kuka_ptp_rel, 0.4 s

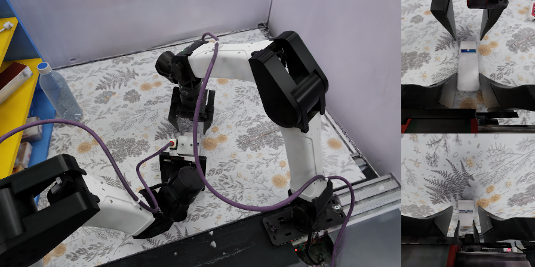R joints 28 115 85 -54 8 53, 332 -119 42, 16 -8 -98, -42 -91 0, 67. L joints -74 113 44 39 -45 -23, 227 -72 24, 85 -38 -35, -41 -91 1, 54. Camera -137 3 702, 55 -17 -82, -31 -95 0

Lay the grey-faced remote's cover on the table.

R: PTP_REL {A1 -0.04, A2 0.41, A3 -0.88, A4 1.33, A5 0.00, A6 -0.06}
R: GRIP(67.5)
L: GRIP(39.6)
